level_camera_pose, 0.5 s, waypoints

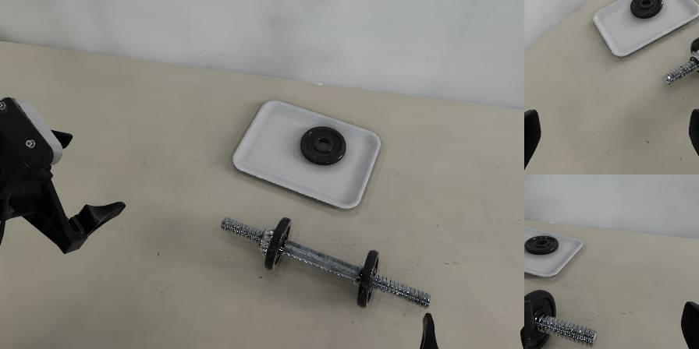R 257 533 117, 15 27 95, 99 -9 -13, 106. L -212 438 277, 44 67 60, 64 24 -73, 106. Camera 724, 0 84 54, 100 0 0
R564633279515527595599491487106 L447610319544567560564524427106

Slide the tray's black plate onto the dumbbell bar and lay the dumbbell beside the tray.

L486620326544588516507515401106
